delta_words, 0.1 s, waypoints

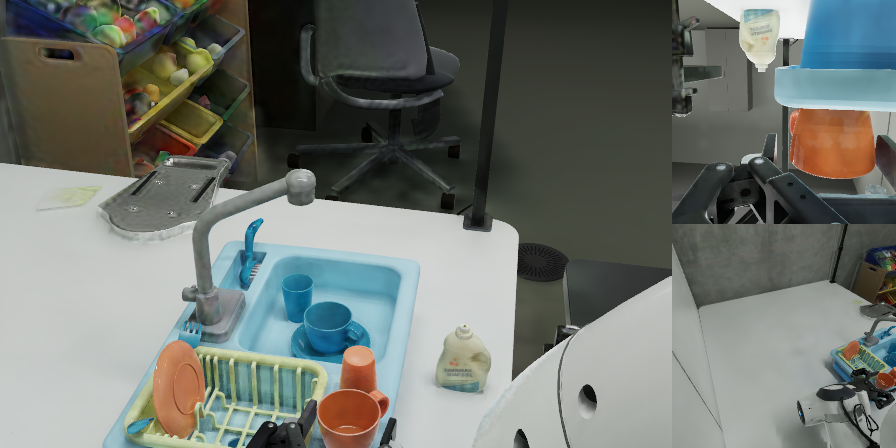R 14 503 494, 31 10 94, -95 0 31, 73. Camera 640, 0 51 86, 100 0 0

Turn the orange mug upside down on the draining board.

R left 3 down 7 away 6 tipnear 1 ccw 1 tipleft 1 open 1
